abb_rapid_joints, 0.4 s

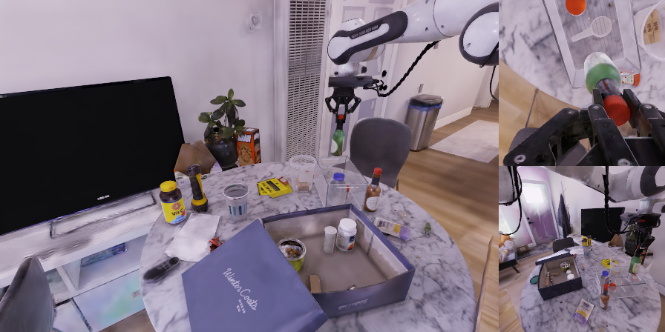R joints -26 43 -1 -60 1 105 35, 680 -342 311, 0 -2 -100, 89 46 -1, 26. Camera 249 586 600, 65 -61 -45, -70 -71 -5
MoveAbsJ [-25.7,42.8,-1.5,-60.4,0.8,104.8,35.0], vmax, fine, tool0;
g_MoveTo 25.8;

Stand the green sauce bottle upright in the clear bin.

MoveAbsJ [-26.3,44.2,-0.9,-59.3,1.6,104.8,33.1], vmax, fine, tool0;
g_MoveTo 0.1;
